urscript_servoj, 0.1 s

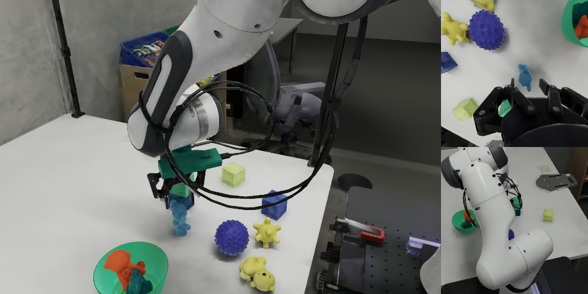R joints 21 46 -28 -111 38 147 14, 595 -88 101, 0 0 -100, 71 70 0, 62. Camera 242 506 644, 33 -81 -49, -93 -38 0
servoj([0.3627, 0.8027, -0.4881, -1.9389, 0.6595, 2.5731, 0.2401])
rq_move(74)

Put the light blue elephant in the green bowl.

servoj([0.3124, 0.8779, -0.4373, -1.8860, 0.6894, 2.6046, 0.2030])
rq_move(75)
